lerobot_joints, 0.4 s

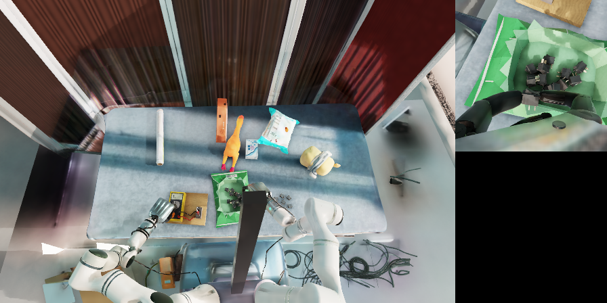R joints 75 -88 -17 -95 -35 63 5, 419 -70 81, -14 56 -82, 95 30 5, 19, tips 5 97 110, -8 117 141, -16 79 91, -33 80 78, -49 78 65. L joints -31 -78 5 -78 89 53 7, 376 281 40, -2 -28 -96, 92 -39 9, 0, tips -13 100 107, 5 104 142, 11 79 90, 26 80 78, 42 87 67. Camera 51 23 1303, 45 -2 -89, -5 -100 -1
{"right_j1.pos": 74.9, "right_j2.pos": -88.3, "right_j3.pos": -16.8, "right_j4.pos": -94.8, "right_j5.pos": -35.2, "right_j6.pos": 63.2, "right_j7.pos": 5.5, "right_grip.pos": 18, "right_thumb_x.pos": 4.6, "right_thumb_y.pos": 97.4, "right_thumb_z.pos": 110.2, "right_index_x.pos": -7.7, "right_index_y.pos": 116.8, "right_index_z.pos": 140.5, "right_middle_x.pos": -16.3, "right_middle_y.pos": 79.3, "right_middle_z.pos": 91.2, "right_ring_x.pos": -32.7, "right_ring_y.pos": 80.0, "right_ring_z.pos": 77.5, "right_little_x.pos": -48.7, "right_little_y.pos": 78.5, "right_little_z.pos": 65.4, "left_j1.pos": -31.4, "left_j2.pos": -78.3, "left_j3.pos": 5.5, "left_j4.pos": -78.0, "left_j5.pos": 89.1, "left_j6.pos": 53.1, "left_j7.pos": 6.7, "left_grip.pos": 0, "left_thumb_x.pos": -13.5, "left_thumb_y.pos": 99.8, "left_thumb_z.pos": 106.7, "left_index_x.pos": 5.0, "left_index_y.pos": 103.9, "left_index_z.pos": 141.9, "left_middle_x.pos": 11.3, "left_middle_y.pos": 78.5, "left_middle_z.pos": 90.2, "left_ring_x.pos": 26.2, "left_ring_y.pos": 79.7, "left_ring_z.pos": 78.4, "left_little_x.pos": 41.5, "left_little_y.pos": 87.3, "left_little_z.pos": 66.8}

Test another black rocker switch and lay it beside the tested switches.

{"right_j1.pos": 69.2, "right_j2.pos": -84.2, "right_j3.pos": -23.8, "right_j4.pos": -86.8, "right_j5.pos": -44.4, "right_j6.pos": 56.9, "right_j7.pos": 3.8, "right_grip.pos": 0, "right_thumb_x.pos": 4.6, "right_thumb_y.pos": 97.4, "right_thumb_z.pos": 110.3, "right_index_x.pos": -7.7, "right_index_y.pos": 116.7, "right_index_z.pos": 140.5, "right_middle_x.pos": -16.3, "right_middle_y.pos": 79.3, "right_middle_z.pos": 91.2, "right_ring_x.pos": -32.7, "right_ring_y.pos": 80.0, "right_ring_z.pos": 77.5, "right_little_x.pos": -48.7, "right_little_y.pos": 78.5, "right_little_z.pos": 65.4, "left_j1.pos": -31.4, "left_j2.pos": -78.3, "left_j3.pos": 5.5, "left_j4.pos": -78.0, "left_j5.pos": 89.1, "left_j6.pos": 53.1, "left_j7.pos": 6.7, "left_grip.pos": 0, "left_thumb_x.pos": -13.4, "left_thumb_y.pos": 99.7, "left_thumb_z.pos": 107.1, "left_index_x.pos": 5.0, "left_index_y.pos": 103.5, "left_index_z.pos": 141.6, "left_middle_x.pos": 11.3, "left_middle_y.pos": 78.5, "left_middle_z.pos": 90.2, "left_ring_x.pos": 26.2, "left_ring_y.pos": 79.7, "left_ring_z.pos": 78.4, "left_little_x.pos": 41.5, "left_little_y.pos": 87.3, "left_little_z.pos": 66.7}
